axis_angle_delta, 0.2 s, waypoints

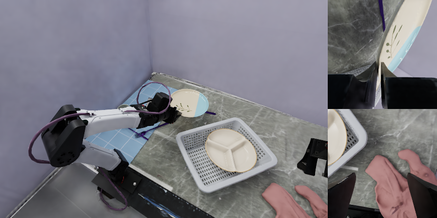R 267 -319 233, 65 11 -76, 18 -98 1, 86. L 342 182 144, 80 -5 -59, 59 -2 81, 5. Camera -120 6 703, 60 33 -73, 48 -88 -1

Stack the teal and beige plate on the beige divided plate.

right position: 0.0 0.0 0.0; gripper: 8.6
left position: -2.6 -4.2 1.7; rotation: 0.05 0.25 -0.97 11.9; gripper: 0.0
